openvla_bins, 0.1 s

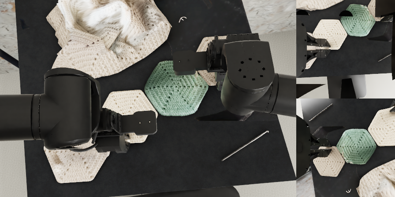R 202 -48 874, 13 24 96, -3 -97 25, 9. L -64 113 846, 14 23 96, 4 97 -24, 9. Camera 859, -7 -28 -96

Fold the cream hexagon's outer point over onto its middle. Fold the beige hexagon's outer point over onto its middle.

125 125 123 129 143 117 0 125 125 123 129 144 116 0
